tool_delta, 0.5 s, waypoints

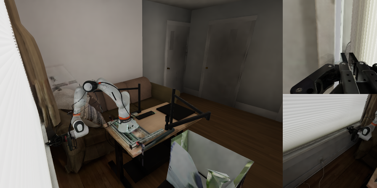R -813 818 969, -80 1 -61, -1 -100 0, 11. Camera 1161, 0 35 94, 100 0 0

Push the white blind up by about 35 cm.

R500576500500500500489
